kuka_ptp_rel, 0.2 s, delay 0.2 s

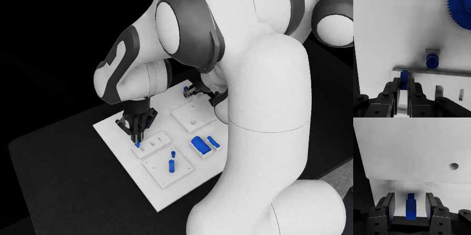R joints 42 39 -15 -128 12 200 145, 602 6 35, 59 11 -80, -18 98 1, 34. L joints -18 20 16 -131 4 143 -55, 501 262 55, -12 15 -98, 6 -98 -16, 9. Camera -178 507 884, 60 -34 -73, -51 -86 -2

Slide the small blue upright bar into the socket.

R: PTP_REL {A1 -0.02, A2 -0.11, A3 0.02, A4 -0.12, A5 0.00, A6 0.03, A7 -0.03}
L: PTP_REL {A1 -0.19, A2 0.01, A3 0.18, A4 -0.01, A5 -0.10, A6 0.02, A7 0.03}
L: GRIP(0.0)
